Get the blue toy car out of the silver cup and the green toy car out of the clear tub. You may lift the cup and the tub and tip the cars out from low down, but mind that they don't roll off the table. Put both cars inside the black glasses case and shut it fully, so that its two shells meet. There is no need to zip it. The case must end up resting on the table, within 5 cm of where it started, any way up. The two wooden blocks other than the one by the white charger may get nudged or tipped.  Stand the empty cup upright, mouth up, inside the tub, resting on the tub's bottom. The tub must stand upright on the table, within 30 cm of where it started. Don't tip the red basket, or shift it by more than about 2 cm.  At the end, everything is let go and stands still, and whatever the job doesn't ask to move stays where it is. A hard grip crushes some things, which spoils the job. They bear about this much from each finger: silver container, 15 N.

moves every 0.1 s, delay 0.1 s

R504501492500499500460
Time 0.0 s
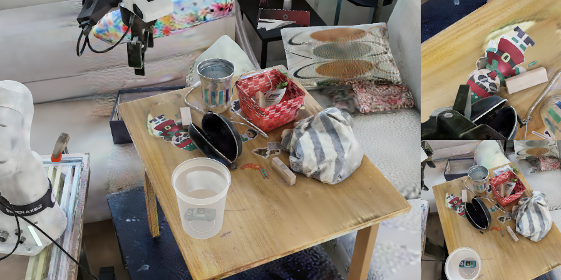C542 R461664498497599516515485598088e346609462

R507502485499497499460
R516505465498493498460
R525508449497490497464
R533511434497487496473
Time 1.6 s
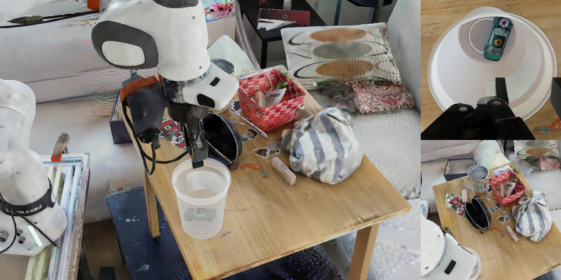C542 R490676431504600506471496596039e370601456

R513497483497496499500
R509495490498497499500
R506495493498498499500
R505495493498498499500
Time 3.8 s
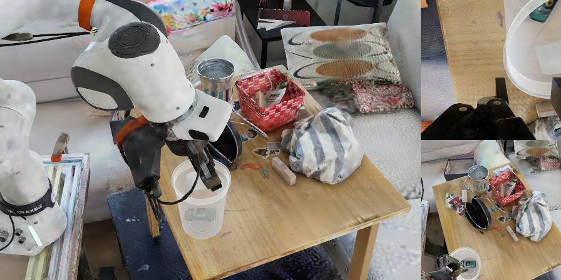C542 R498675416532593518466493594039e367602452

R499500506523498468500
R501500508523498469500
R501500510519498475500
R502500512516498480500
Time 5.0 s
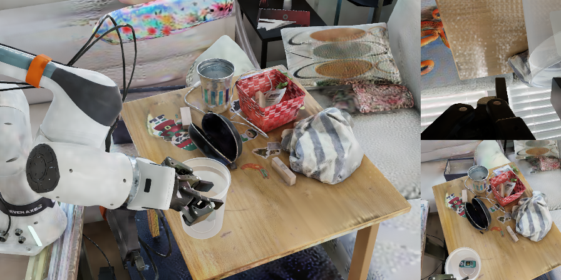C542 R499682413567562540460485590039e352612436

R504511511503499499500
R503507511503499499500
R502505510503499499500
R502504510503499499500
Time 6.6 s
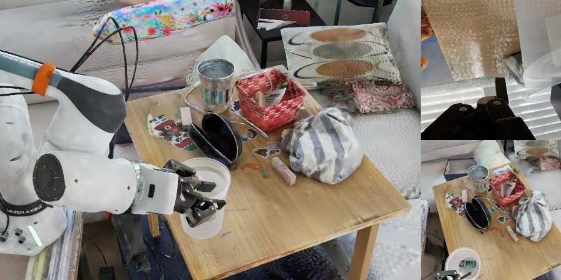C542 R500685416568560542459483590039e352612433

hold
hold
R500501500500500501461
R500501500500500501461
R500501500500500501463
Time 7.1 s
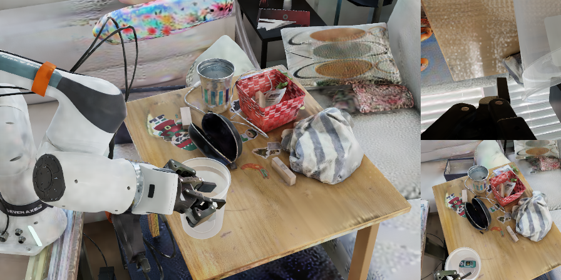C542 R500685416568560542459482590032e352613433

R500501500500500501473
R500501500500500501482
R500501500500500501491
R500501499500500501493
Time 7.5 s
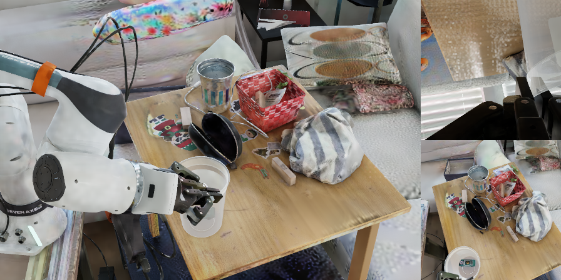C542 R500685416568560542459482590007e352612433

R500500499500500501493
R500500499500500501493
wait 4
R500495499
R500491499
R500484496498497505493
R500478492496495509493
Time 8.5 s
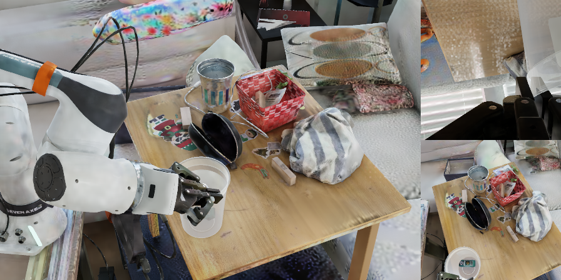C542 R500685416567561542459482590007e353612434

R502478485491492516493
R504482478488490522493
R506489473484489527493
R508495470482488529493
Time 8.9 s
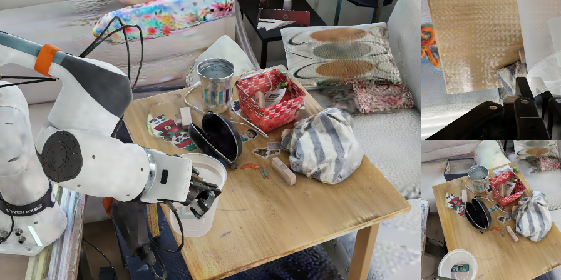C542 R499679412554572543453483587007e359608437

R510500469480488529493
R512503470478488529493
R511509471477488528493
R509514472477487528493
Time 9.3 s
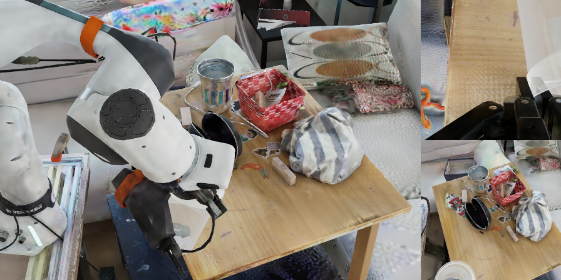C542 R499679405526590534447485583007e379602443

R507518474476487526493
R506520475475486525493
R505520476475485523493
R505519478475485523493
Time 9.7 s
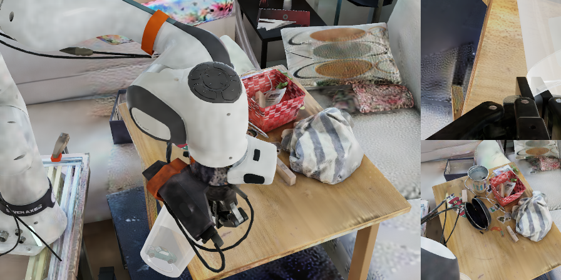C542 R500686399497599512441489580007e400601452

R505520482475486522493
R506522486475487521493
R507525493474491520493
R509528499474495519493
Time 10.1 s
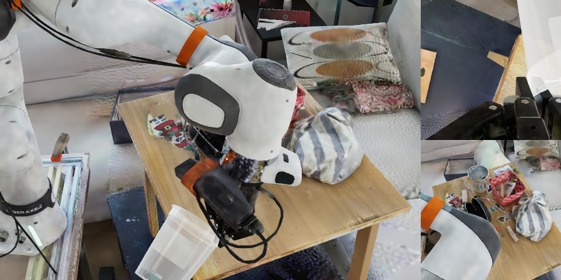C542 R501694395474596485432493573007e414604459

R511525503474498517493
R511521505475499516493
R511511504477500514493
R510502504479500513493
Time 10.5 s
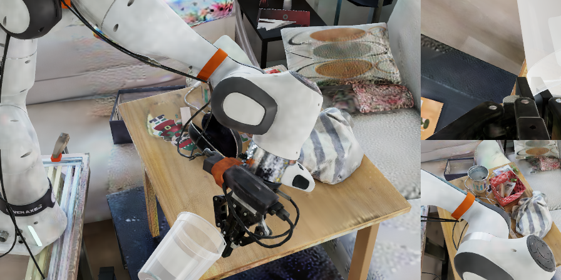C542 R502704396458582462430498571007e426610468

R509495503483501511493
R508492503485501508493
R507491502489501506493
R506491502492501504493
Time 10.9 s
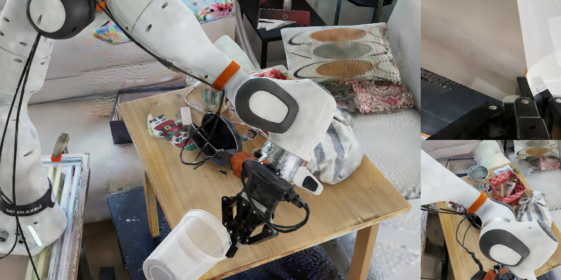C542 R504706398449569448430501571007e435616475

R505492502494501502493
R504492502495501501493
R503492503496500501493
R503493504496500502493
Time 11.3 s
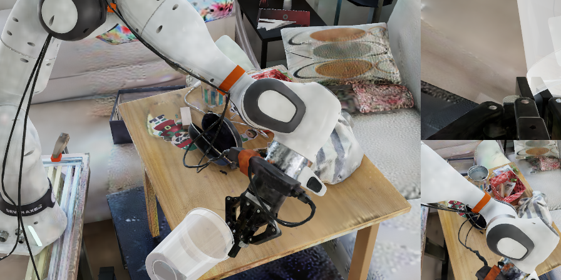C542 R505705397446563444430503571007e438619478

R503493505496500502493
R503494505496500502493
R503494504496501501493
R503494504496501501493
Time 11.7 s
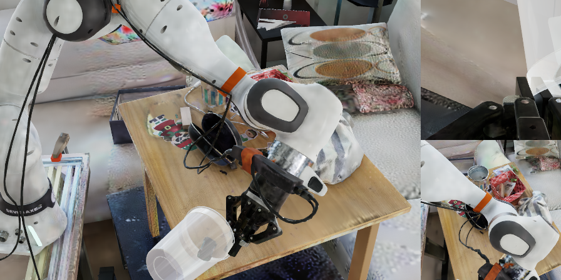C542 R505705398445560442430503571007e439621479

R504494504496501501493
R504494505496500501493
R504495505496500501493
R503495505496500502493
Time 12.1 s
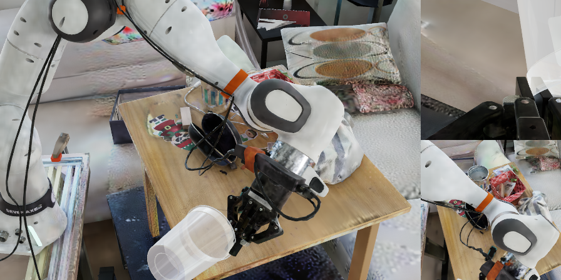C542 R505705398443556440430504571007e441623480

R503495505496500502493
R503495504496501502493
R504495504496501501493
R504494504496500501493
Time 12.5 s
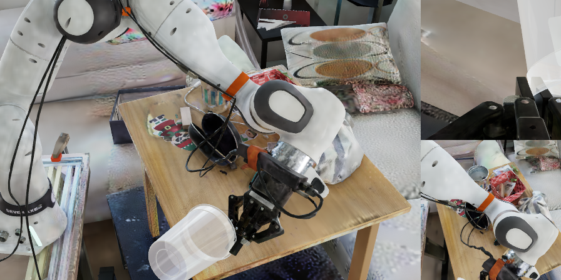C542 R506705399441553438429505571007e442624482

R504494504496500500493
R503494504
R502494504
R502494504
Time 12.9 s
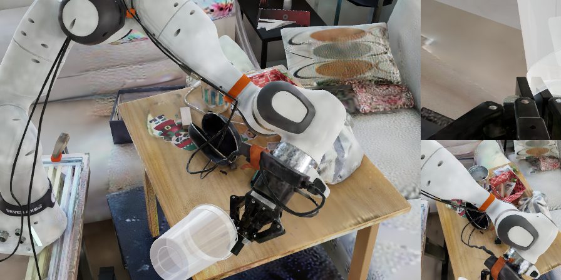C542 R506705399441550436429506570007e443626483

R501494504
R501495504
R501497503
R500499502
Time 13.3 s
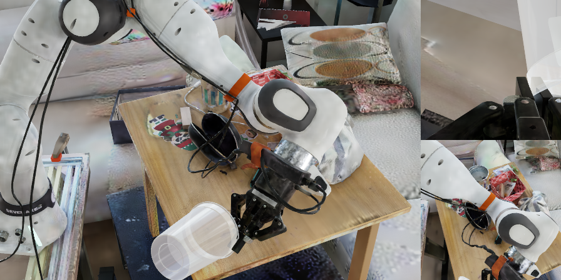C542 R507704399441549436429507571007e443626483

R499499501
R498500501
R498500501
R498500500
R498501500
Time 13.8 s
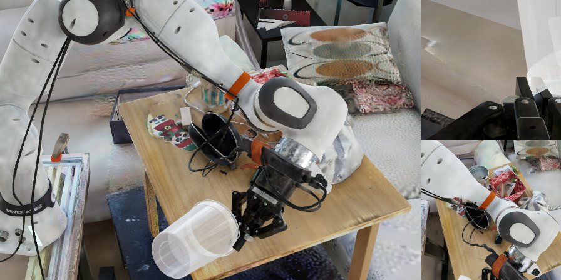C542 R507703400441549436429507571007e443626483

R498502499
R498503499
R498502499
R499502499
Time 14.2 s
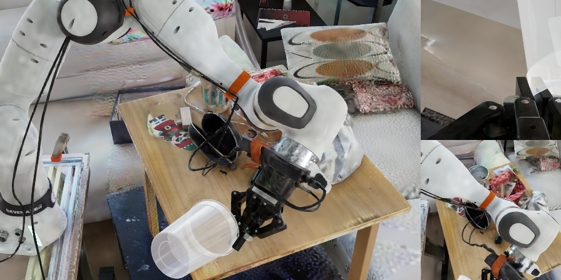C542 R507704400441550436430507571007e443625482

hold
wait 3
R500498497504500498493
R498497495507500495493
R494492490516500489493
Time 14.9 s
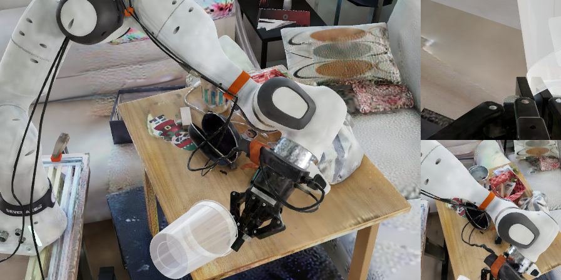C542 R506703400441550437430507571007e442624481

R491489486524499484493
R488485485533499479493
R486482486538499476493
R489480494540498474493
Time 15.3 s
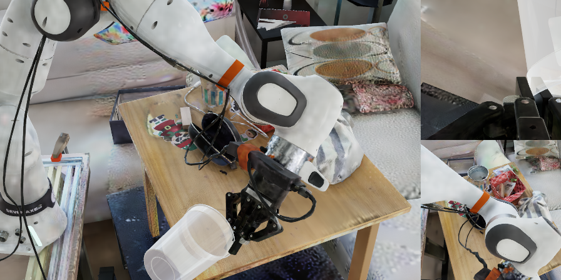C542 R505700394449568448431504573007e434616473

R493479502539497473493
R500480510538497473493
R505480514537496474493
R508480514537496474493
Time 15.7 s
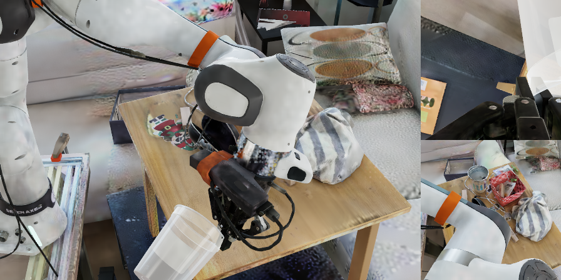C542 R502691393470593479432495573007e417605460

R510480512536496474493
R511480509535497474493
R510480508534497475493
R511482510533497475493
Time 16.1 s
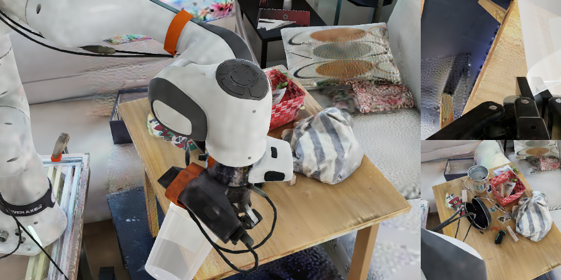C542 R503684397497599515430487570007e407602453

R513484512533497475493
R517491515533497475493
R519499516532497475493
R520510513528497477493
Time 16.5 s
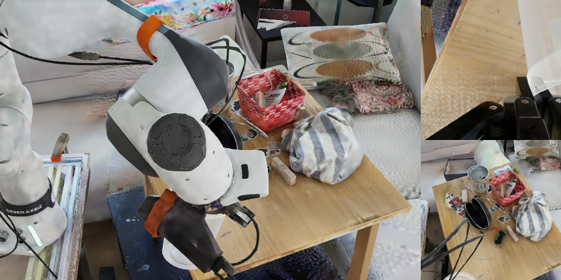C542 R505677402521584549425481564007e405602450

R520519510525498479493
R517524504517498485493
R515527499510498489493
R513523496504498493493
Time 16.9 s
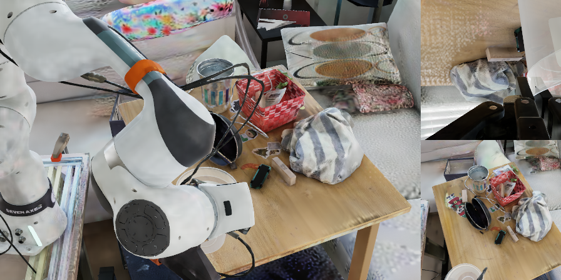C542 R508680407535564569422479559007e411604449

R511517495501498495493
R510510494500499496493
R508506493499499496493
R507503492499499495493
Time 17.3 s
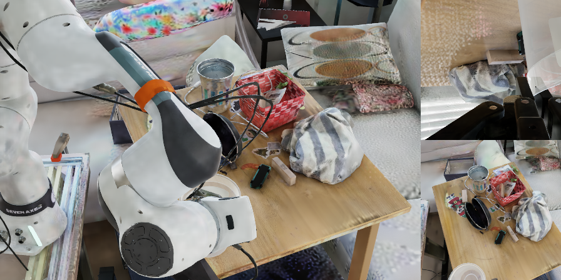C542 R509685408535562571421479557007e414606448

R507503492499499495493
R507503492499500496493
R507503492499500496493
R506504492499500497493
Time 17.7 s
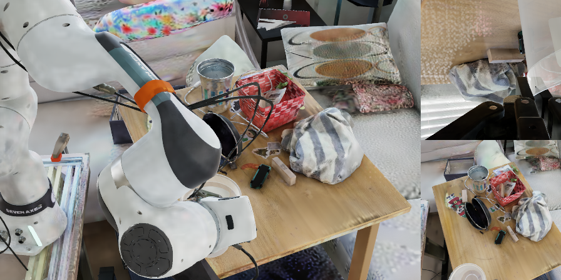C542 R509684408536561571420480557007e415606448

R505505493
R504504495
R503501496
R501501498
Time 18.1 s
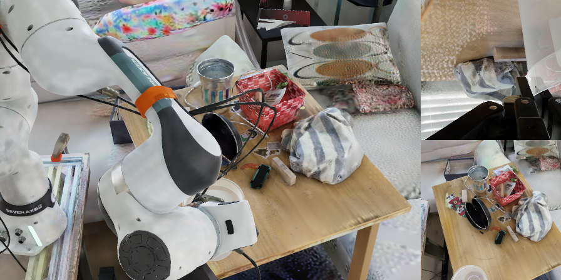C542 R510685406538560571420482558007e416606448

hold
hold
hold
hold
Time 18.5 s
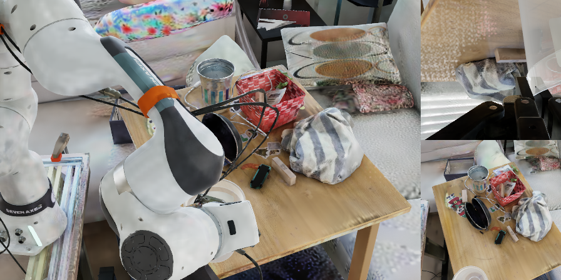C542 R511685406537561570420483557007e417607448

R499501501500500500528
R499501501500500500528
R499500501500500500527
R499500501501500500519
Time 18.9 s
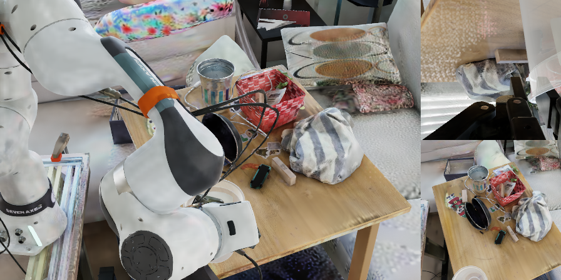C542 R511686406537561570420483557020e417607448

R500499502501500500510
R500498502
R500498501
R500498501
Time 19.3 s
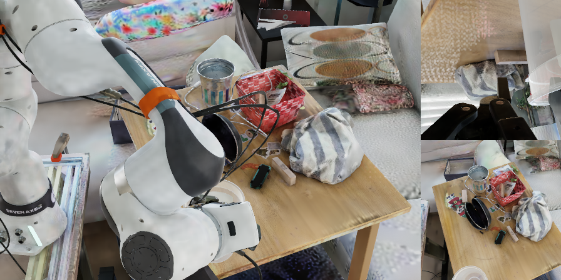C542 R511686406537561570420482557035e417607448

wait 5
R499492498
R498486496
R497475497498499501500
R497467499495499502500
R502472519488497505516
R506479539482496508516
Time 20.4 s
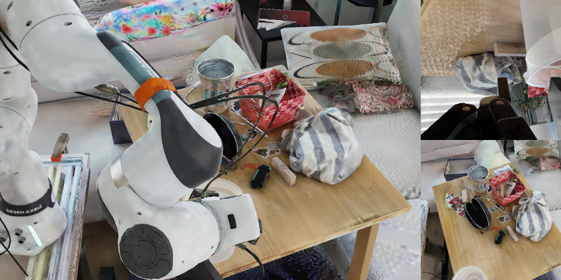C542 R511681405536562570419484556036e415606448

R515492561474495510514
R521501577471494510505
R521512582469493510500
R519519580468493509500
